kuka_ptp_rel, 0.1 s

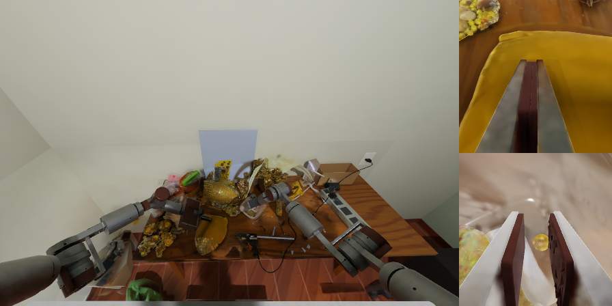R joints 141 -89 -128 -42 29 60 1, 638 -144 19, 41 17 -90, 38 -92 0, 13. L joints -118 -78 141 -59 -91 50 86, 526 113 53, 2 -83 -56, -100 -2 0, 0. Torso joints 217. Base. Camera 58 1 876, 80 0 -61, 0 -100 0

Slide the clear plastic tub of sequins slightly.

R: PTP_REL {A1 0.12, A2 0.01, A3 0.00, A4 0.25, A5 0.06, A6 -0.09, A7 -0.11}
R: GRIP(13.6)
